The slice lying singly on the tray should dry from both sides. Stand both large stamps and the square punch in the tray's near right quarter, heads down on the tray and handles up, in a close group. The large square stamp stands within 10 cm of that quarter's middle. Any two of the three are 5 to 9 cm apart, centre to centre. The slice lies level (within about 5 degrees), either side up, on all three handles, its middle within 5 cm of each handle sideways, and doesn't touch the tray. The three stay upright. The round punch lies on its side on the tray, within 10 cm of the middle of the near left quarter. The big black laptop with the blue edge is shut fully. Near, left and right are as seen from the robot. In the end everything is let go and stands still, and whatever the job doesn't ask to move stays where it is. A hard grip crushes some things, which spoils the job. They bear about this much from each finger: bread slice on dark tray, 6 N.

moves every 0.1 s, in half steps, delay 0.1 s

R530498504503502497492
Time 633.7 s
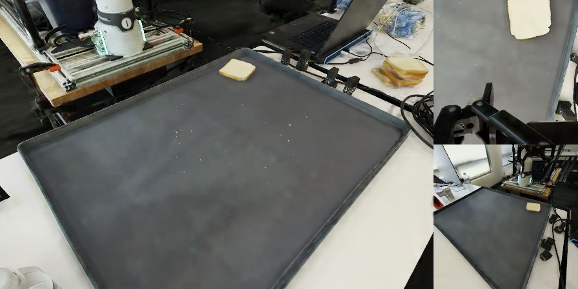C546 R529554434501600506564495577089e427446478

R557498508506502492492
R586496509508504490479
R605494511512506489485
R615494511512508489488
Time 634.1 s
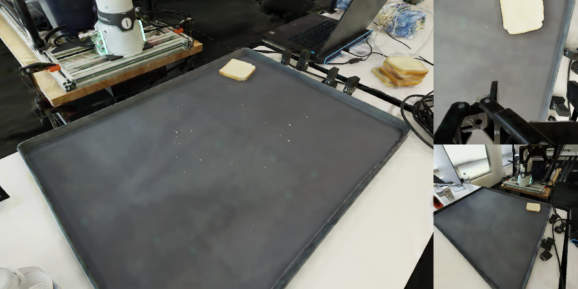C546 R536554435505600508564491576069e430447476

R594496507510506491500
R594496507510506491486
R598496508512508491486
R609492510514508489489
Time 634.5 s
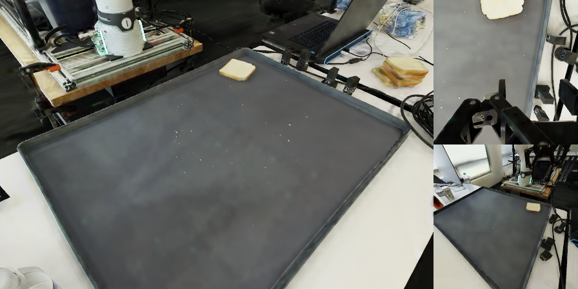C546 R548554436509599512564485575054e437448471

R590494508510508491500
R594494507510508491486
R598494508512508491486
R609492510514508489488
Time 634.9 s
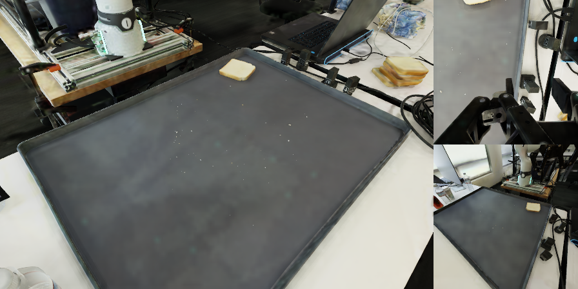C546 R560553438514598516565479573039e444450467

R590494508512508491500
R594494507512508491485
R598494508512508489486
R611490510512508489487
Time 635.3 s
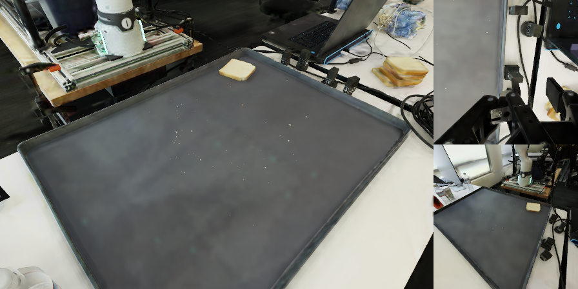C546 R572553439519596520565472570027e451454463

R592492510510506491495
R595494513512508491484
R600494514514508489484
R609494518515508486488
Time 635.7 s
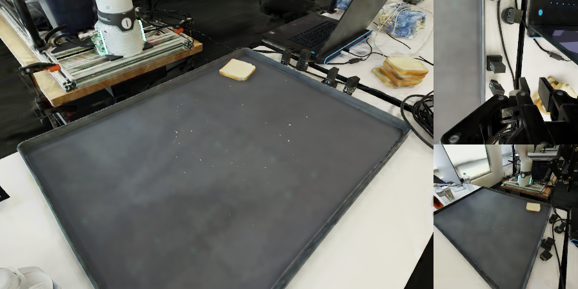C546 R584552441524594524565466568010e458458459

R589494515512508489500
R591496520510506491494
R594498528509506494494
R603496536509506494495
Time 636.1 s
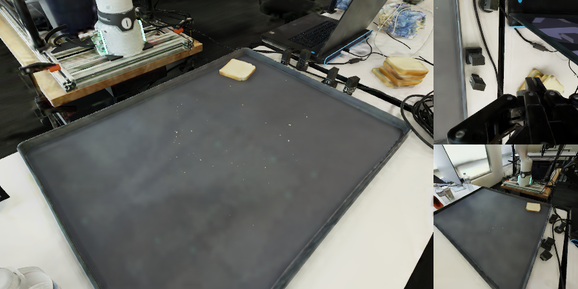C546 R595552444528592527565461565001e464463457

R586498528507506496500
R583502532503504497500
R580506537
R586508546
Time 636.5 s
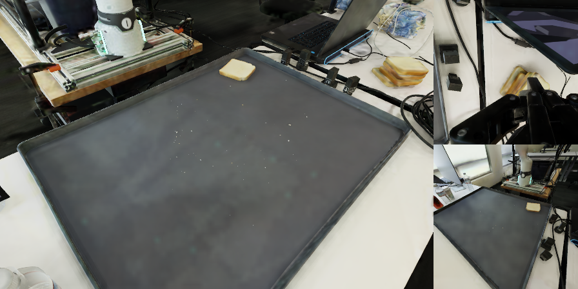C546 R606553450531590529564457564001e471468456

R570506537
R562504545
R555504553
R547500553
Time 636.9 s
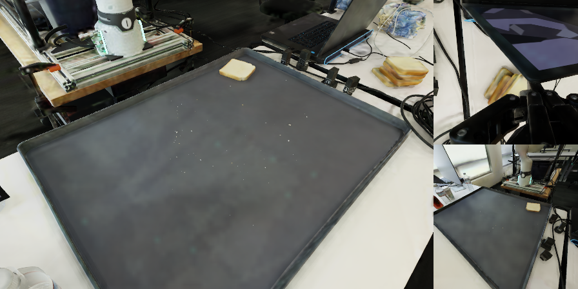C546 R615554459532590530564457563001e477473458

R518492560
R487486560
R474486547
R450486559501504506500
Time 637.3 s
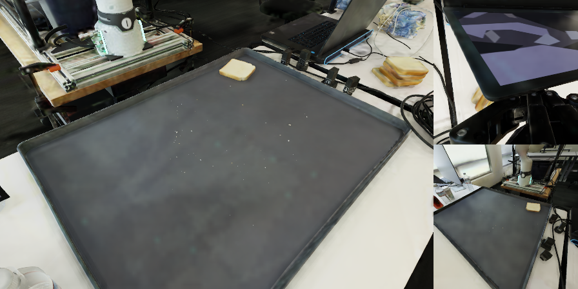C546 R619553466533590529564456563001e479474460

R428488572501502506500
R416488581501502506500
R404490592502502508500
R395494598502502508500
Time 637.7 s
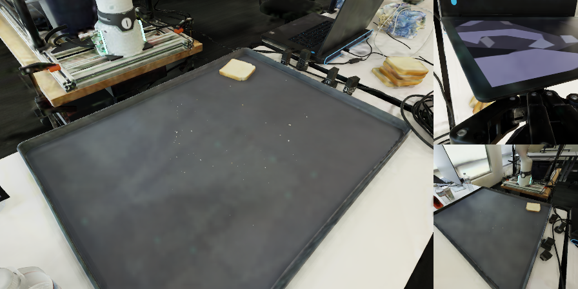C546 R614551473533590529563456564001e475469463

R392498601504504507500
R408500580503504505500
R407506577503504505500
R406512575503504505500
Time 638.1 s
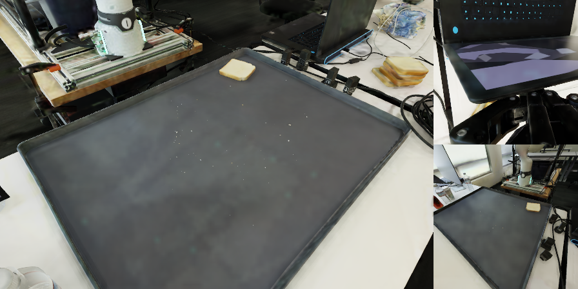C546 R604550484532590529563457564001e468462467

R400516582503504505500
R411514569501504506500
R410522572501502506500
R410528572501502506500
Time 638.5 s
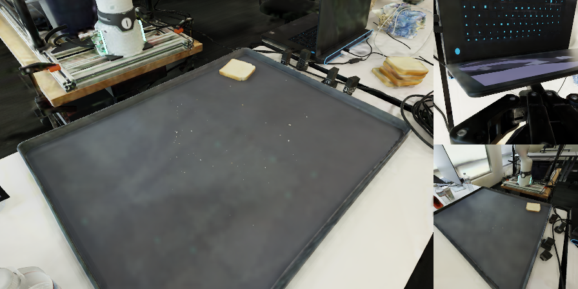C546 R596552492532590529564457564001e462458470

R406534575501504506500
R418528562501504504500
R420534561
R420540561
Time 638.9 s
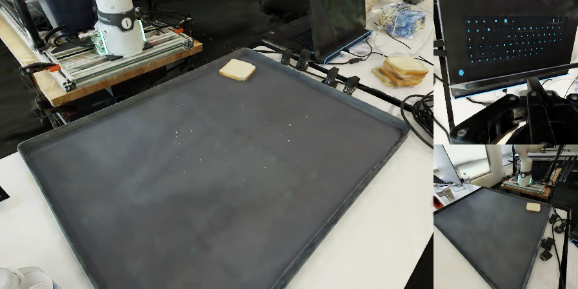C546 R588557501532590529564457564001e458456473

R416548564
R428540551
R430546551
R431550548
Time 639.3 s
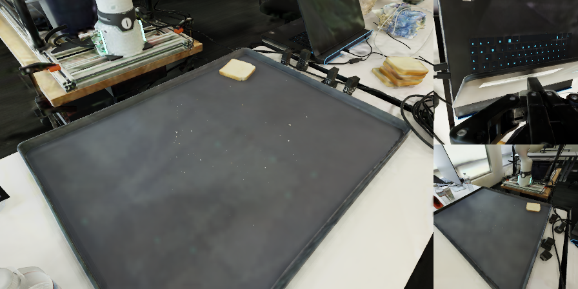C546 R581564509532590529564457564001e456454475

R428560553
R438550543
R441556540
R445564537
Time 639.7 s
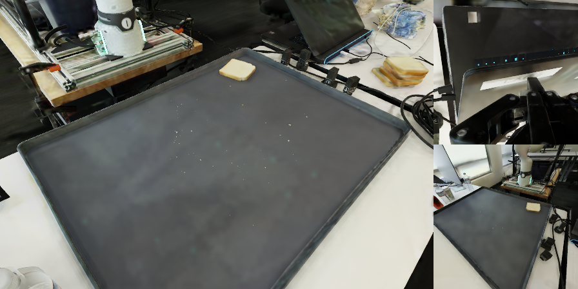C546 R574571515532590529564457564001e456454477

R446576541
R455568535
R460576532503504503500
R463580529
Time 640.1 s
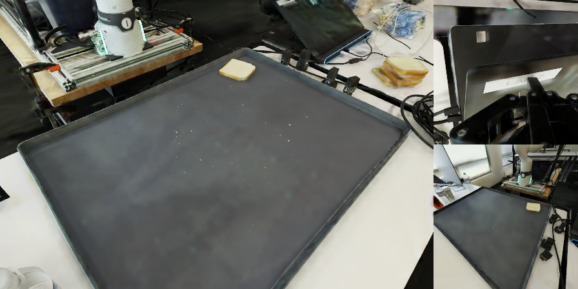C546 R568581520532590529564457564001e459456478

R470572523
R470582523
R474588522
R477574517
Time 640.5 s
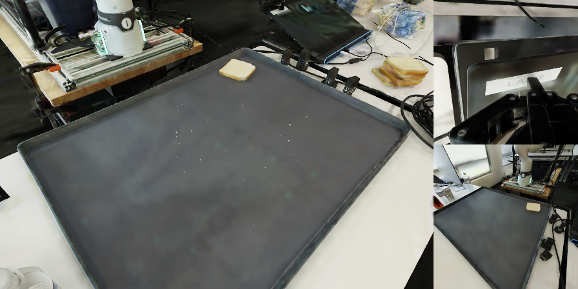C546 R565591523532590529564457563001e465459478

R481574515
R484570512
R486562509
R489556507
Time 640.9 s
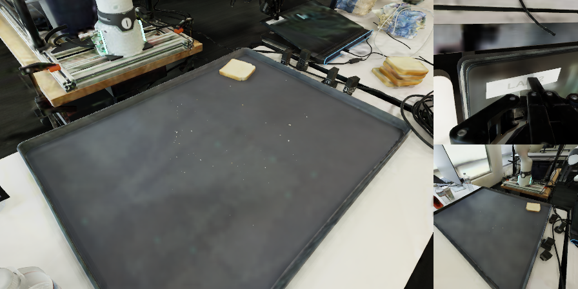C546 R562601525532590529565457563001e471464478

R493550504
R496542501
R500534498
R503530497
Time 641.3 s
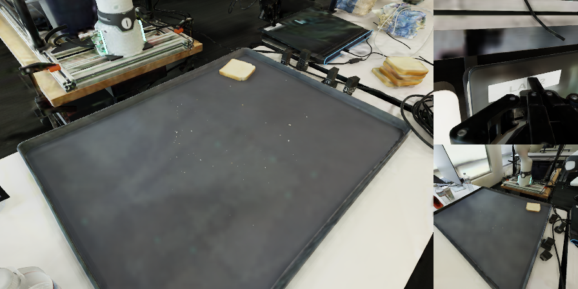C546 R561606526531590529566457562001e475467478

R506526499
R506524499
R506526499
R508526498
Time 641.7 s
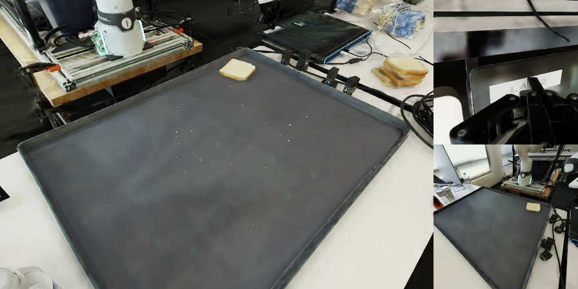C546 R561609526531590529566457561001e476468478

R508524498
R508520498
R508514498
R505514497
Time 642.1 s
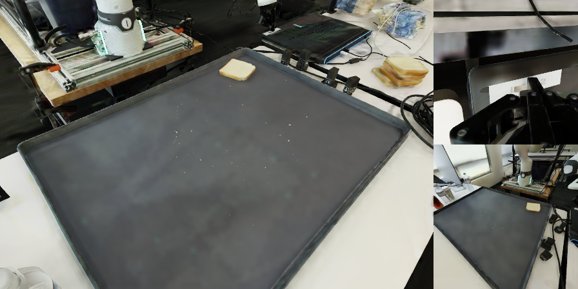C546 R561610526531590529566457561001e477470478

R505514497
R505514497
R505514497
R503514497
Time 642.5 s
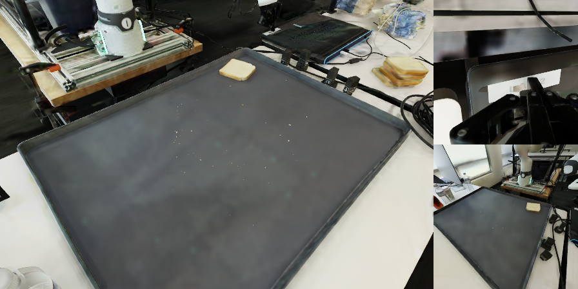C546 R561610526532590529566457562001e478470478

R502514498
R499514496
R499514496
R497514497
R497514497
R497514497
R497486497
R497458495
R507424468497498507514
R515392439494498510505
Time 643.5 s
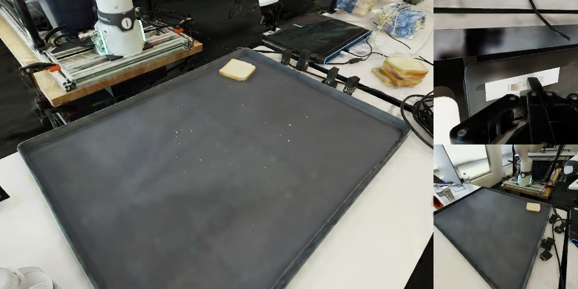C546 R562610526532590529566457562004e476468478

R524392415492500510511
R525408402490500510500
R519434403490500510507
R509458432494500510500
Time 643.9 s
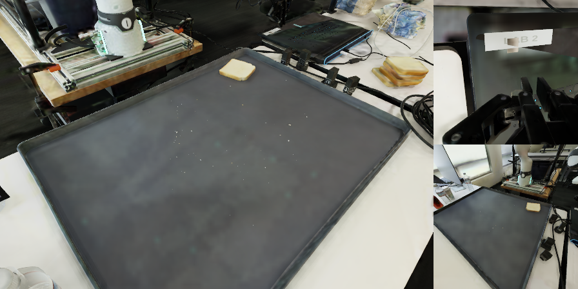C546 R568599512528593525567463564015e471464476

R510466436494500510509
R514468433494498510508
R521466421492498512506
R516466437494498510500
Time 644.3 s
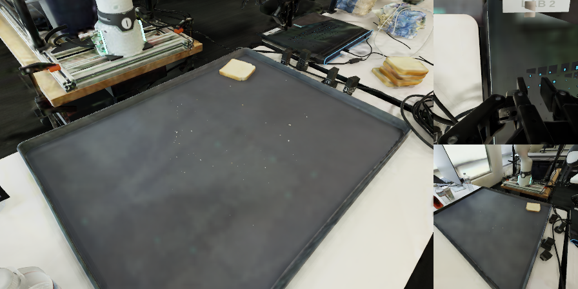C546 R571599501524595521569468565023e470463475

R520464436494500510509
R522466434494500510509
R526468424494500512506
R522470442496500509500
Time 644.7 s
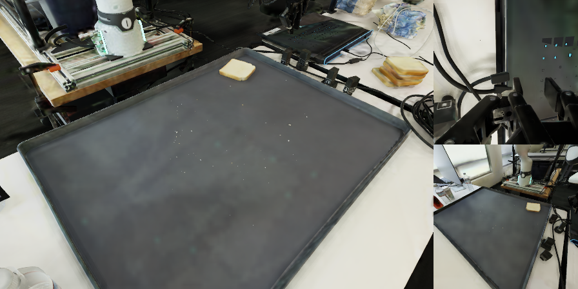C546 R574597490520596517570474566032e470463473

R525472439496500509508
R527474437496500509508
R530472425494500512507
R524474443496500509500
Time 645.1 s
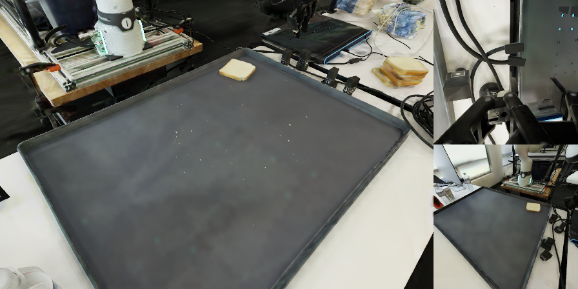C546 R578596478516598513571479567040e472465470

R527474438496500509509
R529472436496498509508
R533470427494498512506
R528472442498500509500
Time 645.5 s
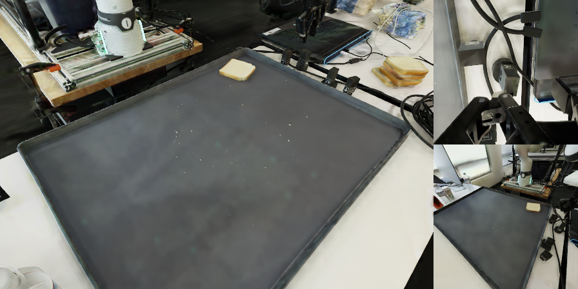C546 R582595467512599510572484568049e474467468

R529472440496500509509
R531472436496500509509
R535470427494500510506
R530470442498500509500
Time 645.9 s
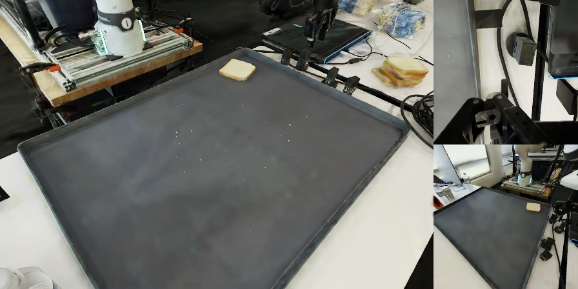C546 R585594456508599506573490568058e477471466

R530470442498500509508
R530472444498500509508
R530470444495500507506
R528470451497500507500
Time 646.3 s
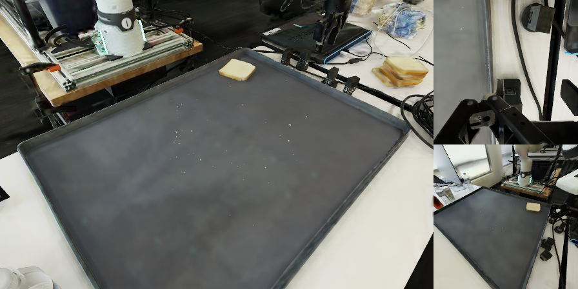C546 R589593446505600503573494568067e480475463

R522472462497500507500
R520472471499500506504
R517472478
R514470482
